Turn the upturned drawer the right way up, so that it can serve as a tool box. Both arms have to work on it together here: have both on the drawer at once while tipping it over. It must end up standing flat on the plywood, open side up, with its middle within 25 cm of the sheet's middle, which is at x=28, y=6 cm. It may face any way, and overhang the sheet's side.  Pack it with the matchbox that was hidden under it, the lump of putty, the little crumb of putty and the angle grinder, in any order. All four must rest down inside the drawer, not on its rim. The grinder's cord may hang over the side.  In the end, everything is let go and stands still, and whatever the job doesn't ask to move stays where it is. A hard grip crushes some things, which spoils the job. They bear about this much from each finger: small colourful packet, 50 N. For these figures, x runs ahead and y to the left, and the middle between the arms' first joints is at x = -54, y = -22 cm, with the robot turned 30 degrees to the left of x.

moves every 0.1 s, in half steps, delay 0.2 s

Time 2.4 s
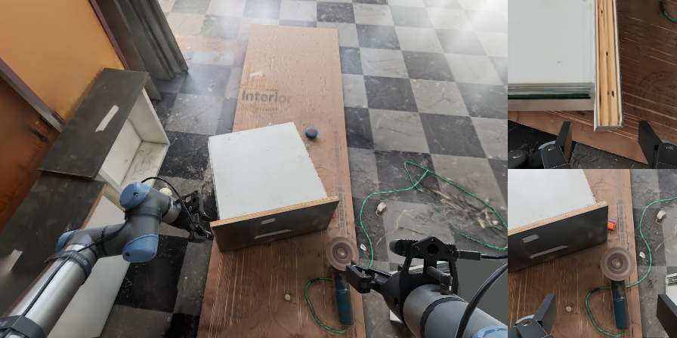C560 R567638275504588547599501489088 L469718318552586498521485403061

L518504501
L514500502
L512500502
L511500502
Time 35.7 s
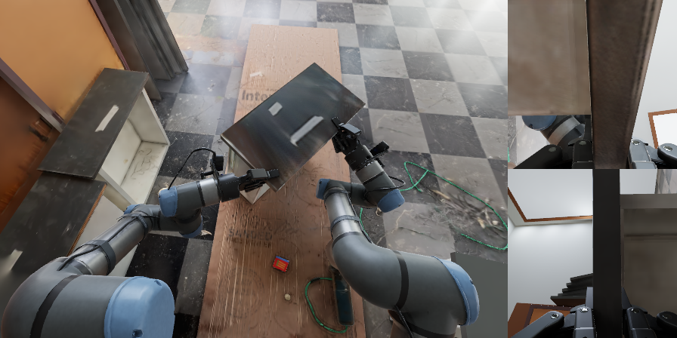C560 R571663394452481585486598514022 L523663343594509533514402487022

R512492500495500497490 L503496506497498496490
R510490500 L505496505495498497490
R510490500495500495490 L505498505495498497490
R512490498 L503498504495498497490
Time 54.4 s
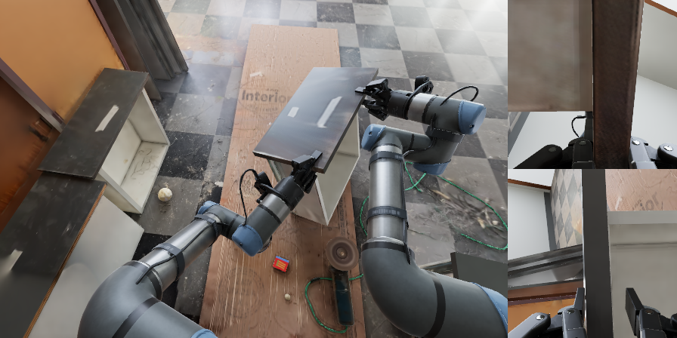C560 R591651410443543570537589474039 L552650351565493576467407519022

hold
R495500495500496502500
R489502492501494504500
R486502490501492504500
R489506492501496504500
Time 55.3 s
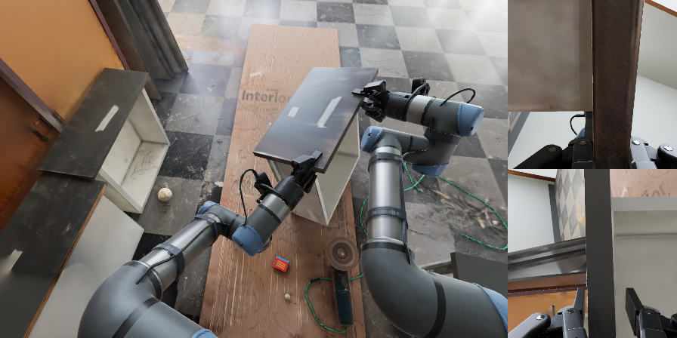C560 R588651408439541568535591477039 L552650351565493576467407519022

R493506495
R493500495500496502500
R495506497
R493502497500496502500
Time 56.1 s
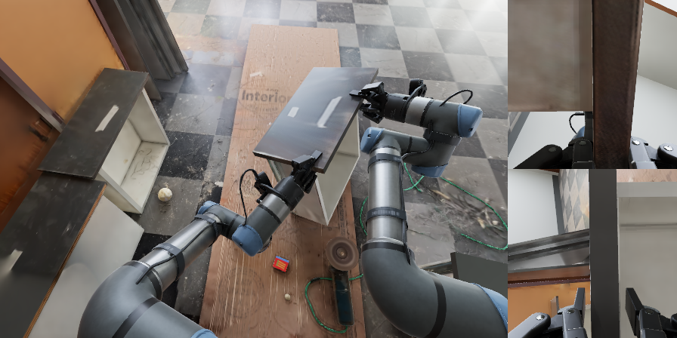C560 R585651407435539565534592478039 L552650351565493576467407519022

R496508499500498502500
R495506497
R495504497
R498508498498498502500
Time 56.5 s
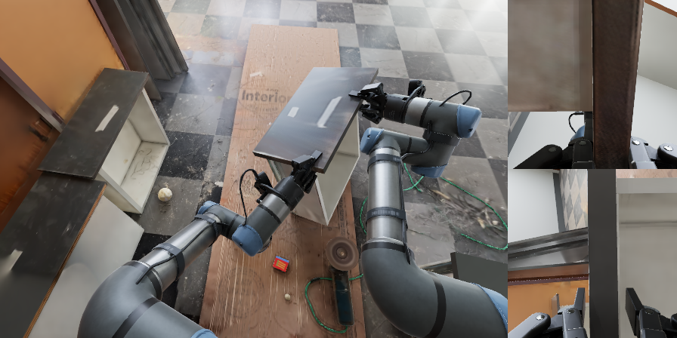C560 R585651406434539565534592479039 L552650351565493576467407519022

R495504497
R495502497
R498508498500498502500
hold
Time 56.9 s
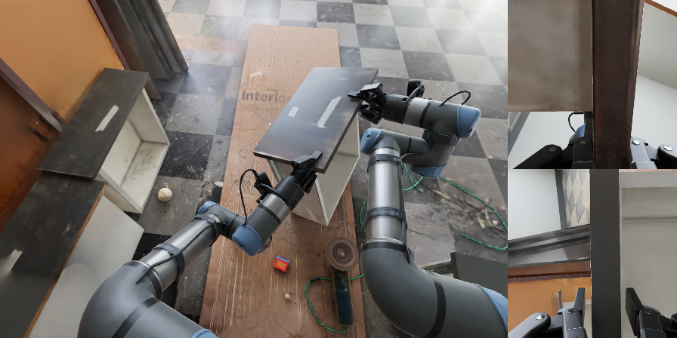C560 R584651405433538564533592479039 L552650351565493576467407519022

hold
R502506502
R502506502
R502504500
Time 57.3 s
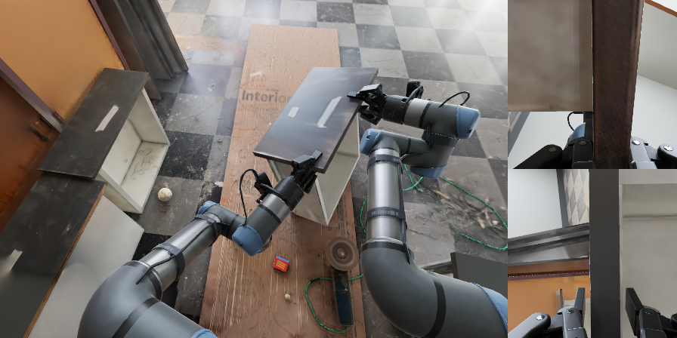C560 R583651405432537563532593480039 L552650351565493576467407519022

hold
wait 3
R498498500500500500495
R496498501500500500495
R494496501500500500495
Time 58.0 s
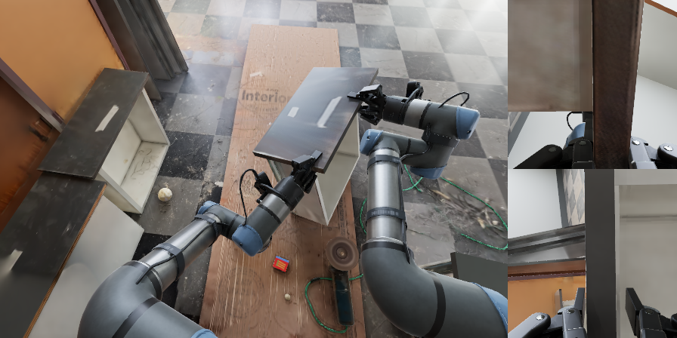C560 R583651405432537563532593480039 L552650351565493576467407519022

R494494499
R494494499
R494492499
R496492499502500500467
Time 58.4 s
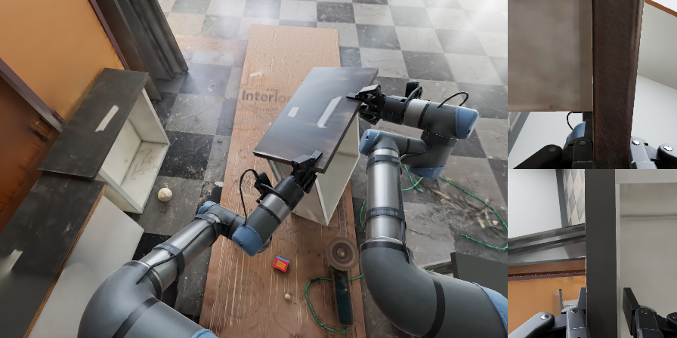C560 R583652405432537563532593480034 L552650351565493576467407519022

R498492498502500500467
R498494498502500500469
R500500500
R500500500
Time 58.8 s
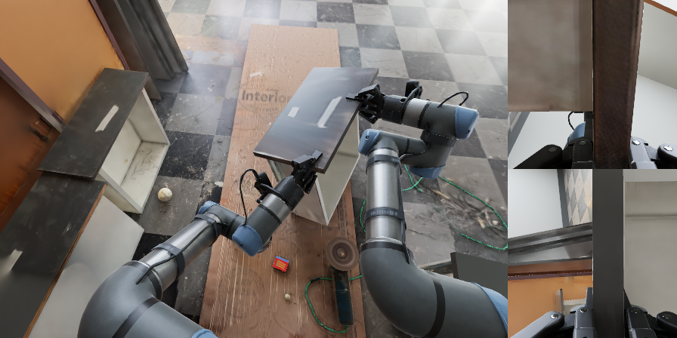C560 R582651405432537563532593481022 L552650351565493576467407520022

R498498502
R498498502500500500514
L500500500500500500514
L500500500500500500513
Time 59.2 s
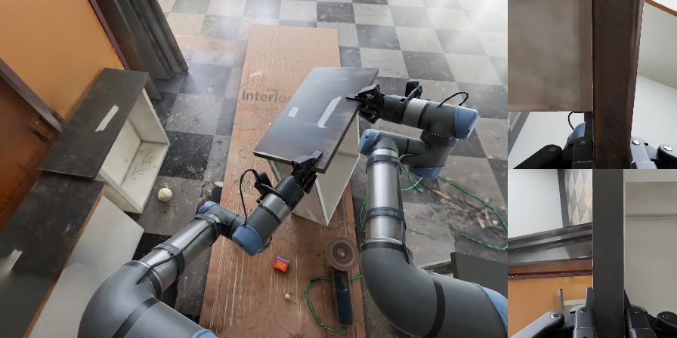C560 R582651405432537563532593481022 L552650351565493576467407520022

R500500502500500500492 L500500500500500500513
R500500502500500500486 L500500500500500500508
R500500500500500500487
R502510500
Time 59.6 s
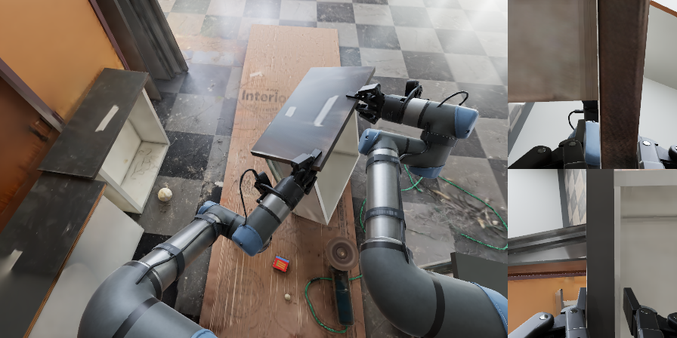C560 R582650406432536564532593481029 L552650351565493576467407520035

R502510500
R500510500
R500510500
R500510500
R500510500
R500510500
R500510500
R500510500
R500510500
R500510500
R500510500
R500510500
R500510500
R500510500
R500510500
R500510500
R500510500
R500510500
R500510500
R500510502
R500510502
R500510500
R502510500
R502510500
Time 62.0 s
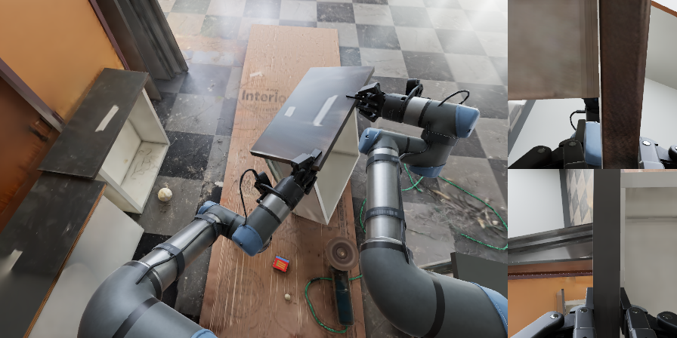C560 R582649406432536564532593482022 L552650351565493576467407520035

R502510500496500501479 L498500502
R502508502496500501479 L494500503
R500508502496500501479 L494498503
R500506502 L494498503
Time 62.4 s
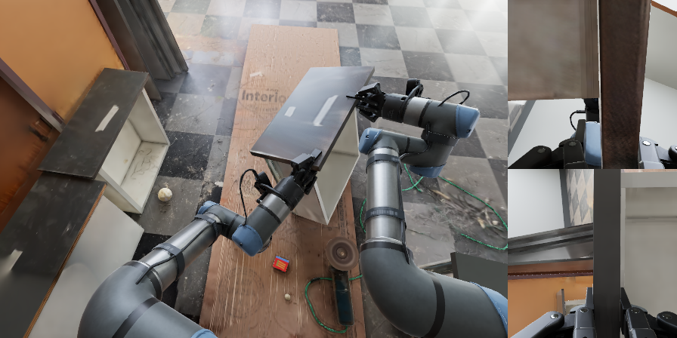C560 R582649406432536564532593482022 L552650351565493576467407520035

R502506502 L494498503500500498500
R502504502 L494500503
R502504502 L496500503
R502504502 L496502503
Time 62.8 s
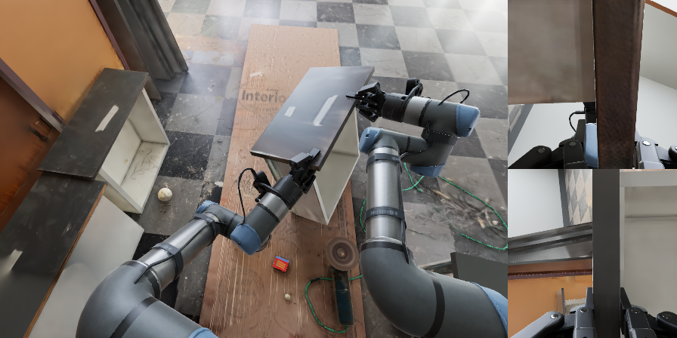C560 R582649406432537563532593481022 L551649351565493576467408520035

R502502502 L496504503
L494504503498500498500
R504500501 L496502503
L495504505
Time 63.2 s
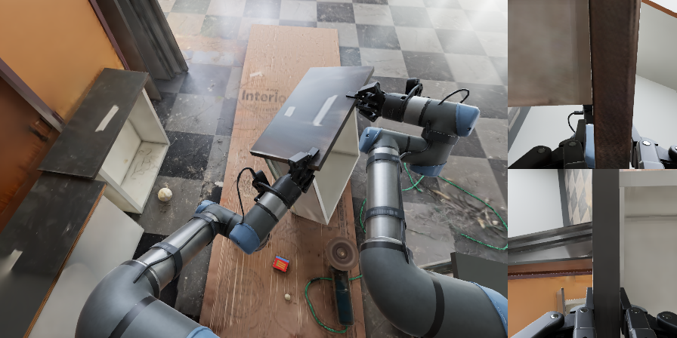C560 R582649406432537563532593481022 L550649352565492576467408520035

L496502503
R504498499 L494502503
hold
hold
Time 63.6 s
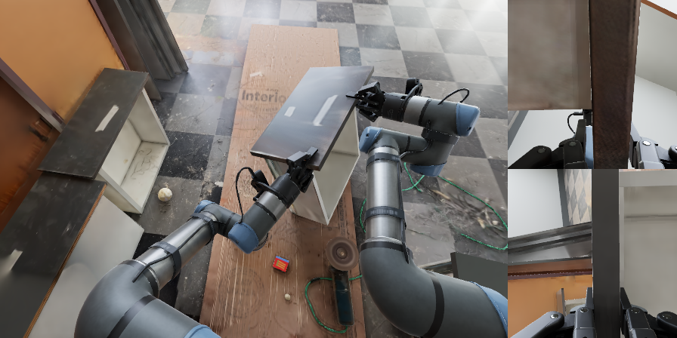C560 R582649406432537563532593480022 L549649352565493576466408520035

hold
hold
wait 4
L500500500500500498466
L500500500500500498466
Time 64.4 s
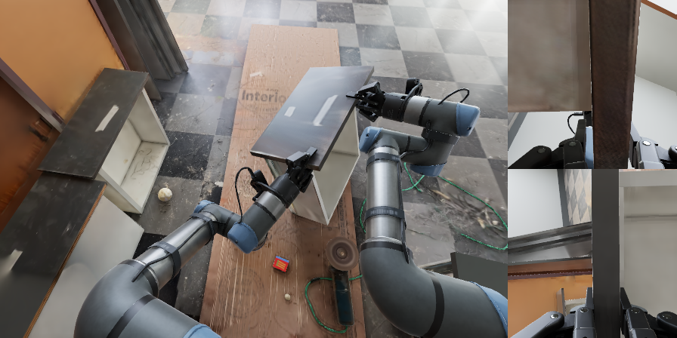C560 R582649406432537563532593480022 L549650352565493576466408520035

L500500500500500500466
L500500502500500500479
L500502502500500500479
L500500502500500500479
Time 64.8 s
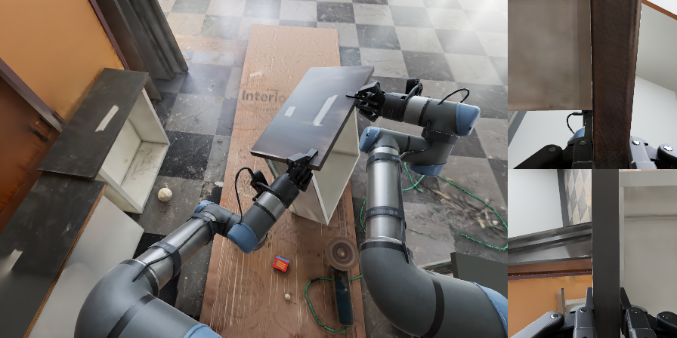C560 R582649406432537563532593480022 L549649352565492576465408520022

hold
hold
hold
hold
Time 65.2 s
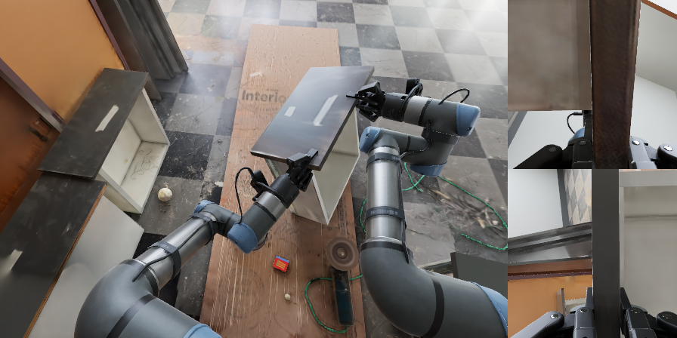C560 R582649406432537563532593480022 L549649352565492575466408520022

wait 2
R502496500
R502496500
R502494500
R502492500 L500498502
R502492500
R500490498
R500488498 L500496500
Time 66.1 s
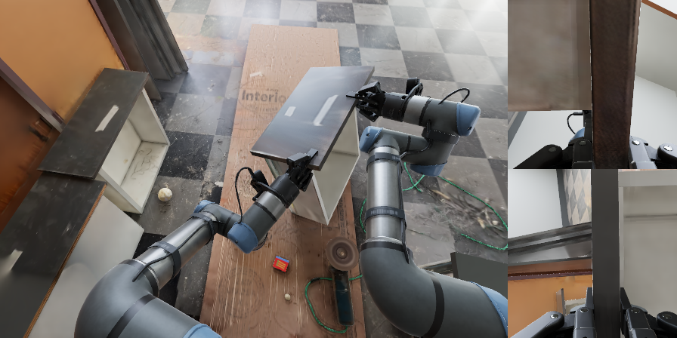C560 R582649406432537563532593480022 L549649352565492575466408520022

R500488498
R500488498
R500488498
R500488498
R500488498
R500488498
R500488498
R500488498
R500488498
R500486498 L500496498
R501486496 L502496498
R503484495 L503494495
R505482495 L505490495
R507482493 L507492493
R509482491 L509492491
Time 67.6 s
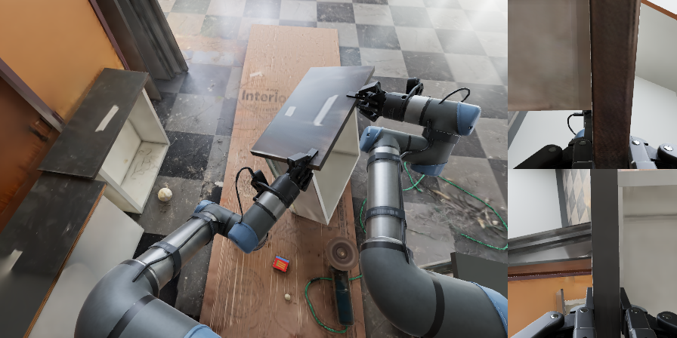C560 R583649406432538563532592479022 L550649352565493576466408521022

R510482488 L510492488
R512482488 L512492488
R512482488504498499490 L514492486
R514482486 L516492485502500498490
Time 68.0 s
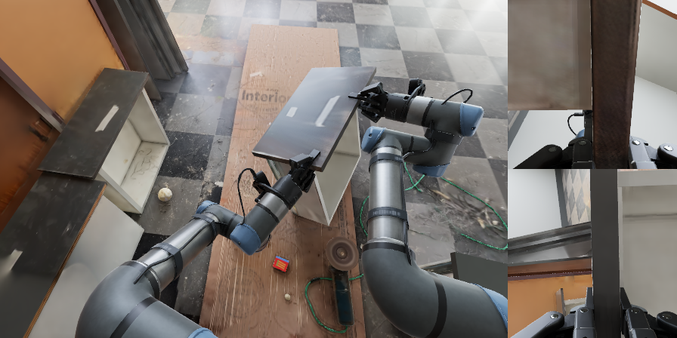C560 R584649405432538563532592479022 L551649351565493576466408521022

R514482486 L518492483
R516482485502498498490 L518492483502498498490
R514482486 L518492483
R500500500500500500490 L500500500500500500490
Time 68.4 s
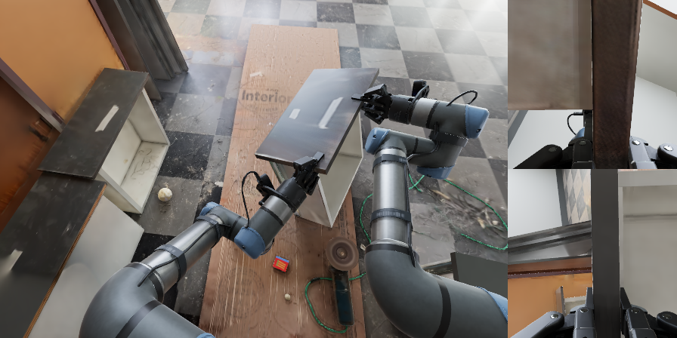C560 R586649403431537562532593480022 L553649349564493576465409521022

R500500500 L500500500
R492498503 L495500505
L498500500
L496500503500500500514
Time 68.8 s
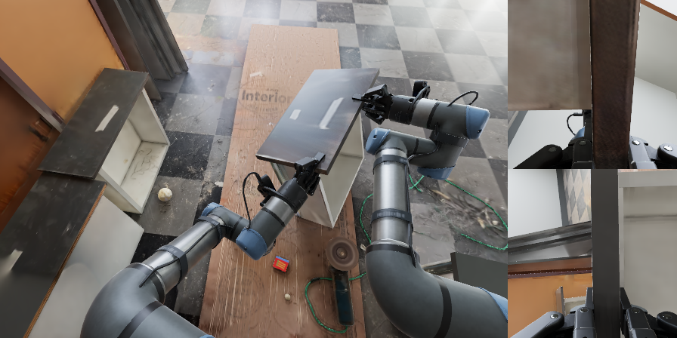C560 R586649403431537563532593480022 L554649349564493576465409521022

L494500503500498500513
L498500502500498500513
L500498500500500500508
hold
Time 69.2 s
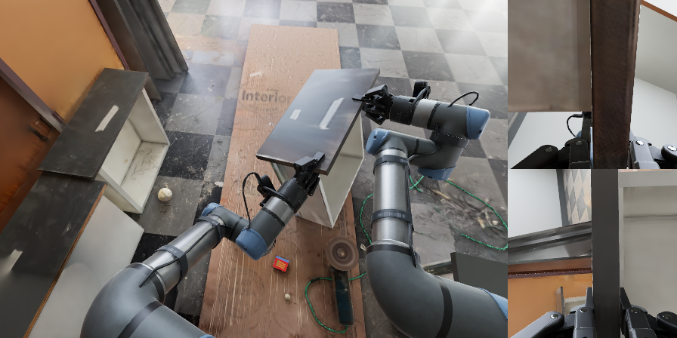C560 R586649403432537563532593480022 L553650349564493577465408521031

hold
hold
hold
hold
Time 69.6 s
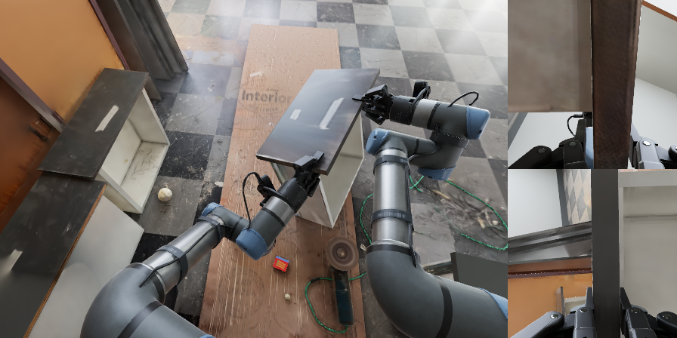C560 R586649403432537563532593480022 L554650349564493577465408521035

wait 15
L500500500500500500492
R498496498 L500498500500500500492
R498494500 L500496500500500500492
R498492500 L500496500
R498492500 L500496500
R498490498 L500496500
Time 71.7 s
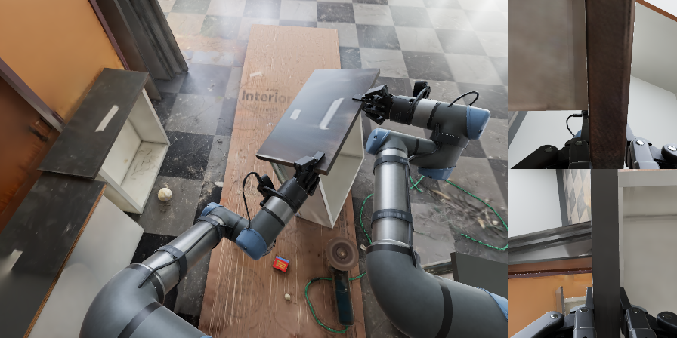C560 R586649403431538562532593480022 L554649349564493577465408521027

R500490498 L500496500
R500490498 L502496498
R501490496 L504496497
R503490495 L503496495
R503490493 L505496495
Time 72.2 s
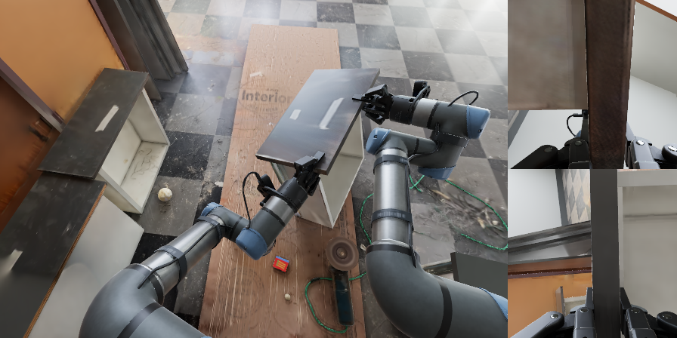C560 R586649403431538562532592479022 L554649349564493577465409521027

R505490493 L505496495
R505490491 L507498495
R507490493 L507498493
R507490491 L509498492500498500500
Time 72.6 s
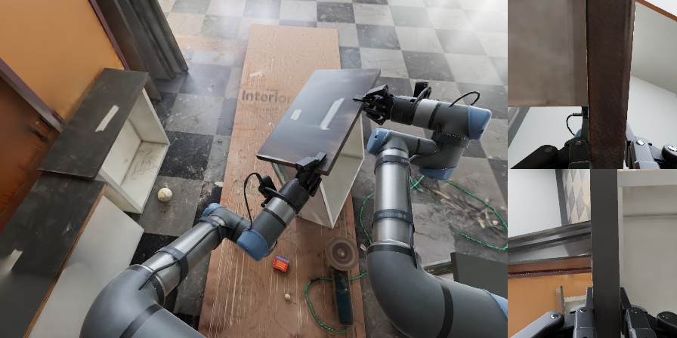C560 R587649402431538562532592479022 L555649348564493577465409521027

R507490491502498500490 L511498492
R509490491 L513498492
R508490489 L513500490
R508490489500498500490 L511500490500498500500
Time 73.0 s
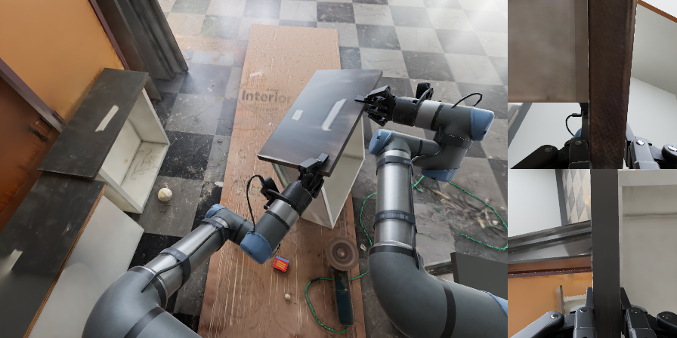C560 R588649401431538562532592479022 L556648347563493577465409521027

R508488489 L513500490
R507488491 L513500490
R507488491502498498490 L515500490500498500500
R505488491 L509500492
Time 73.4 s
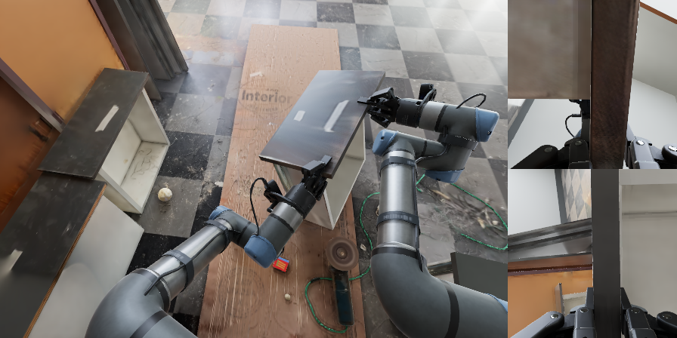C560 R590649400431538561532592479022 L558648345562494578465409520027

R505488491 L509502494
R503488493 L509502494
R505488491 L509502494
R503488491502498500490 L509502494
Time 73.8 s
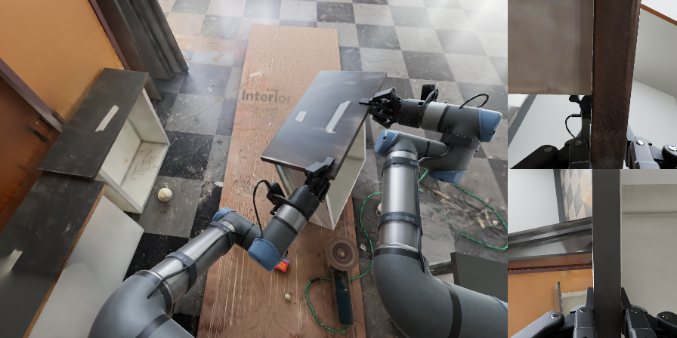C560 R591649399431539561533592479022 L560648344562493578465409520027

R503488491 L509502494500500498500
R503488493 L509502494
R501486494 L507502495
R501486494502498500490 L505504495500498500500
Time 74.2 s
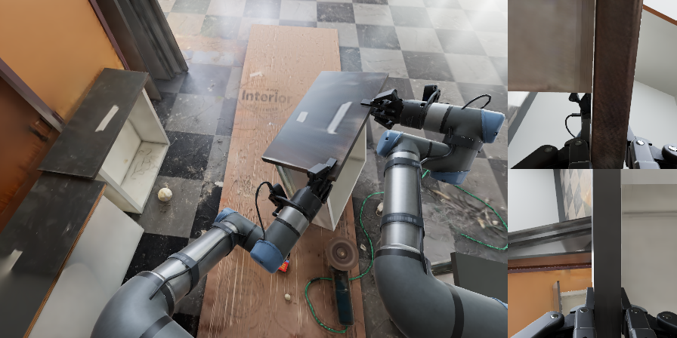C560 R592650398430539560533592479022 L561648343562493579464409520027

R501486494 L505504495
R501486494 L508504497
R501486496 L508504497
R501486496 L508504497
